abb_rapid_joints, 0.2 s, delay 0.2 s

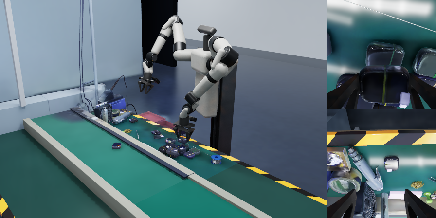R joints -5 138 -19 -148 -80 -19 1, 305 -312 182, 29 10 -95, -35 94 -1, 56. L joints -76 70 -113 -112 -35 -6 -39, 242 250 64, 1 -1 -100, -58 81 -1, 56. Camera 900 1768 842, -31 -89 -34, -94 33 0
T_ROB_R: MoveAbsJ [-5.5,138.4,-18.9,-148.5,-80.5,-19.2,1.4], vmax, fine, tool0;
T_ROB_R: g_MoveTo 55.9;
T_ROB_L: MoveAbsJ [-76.4,69.9,-112.7,-112.3,-35.3,-5.9,-38.7], vmax, fine, tool0;
T_ROB_L: g_MoveTo 55.5;

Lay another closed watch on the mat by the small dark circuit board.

T_ROB_R: g_MoveTo 56.9;
T_ROB_L: MoveAbsJ [-76.7,70.1,-112.7,-112.3,-34.7,-6.4,-39.6], vmax, fine, tool0;
T_ROB_L: g_MoveTo 14.1;
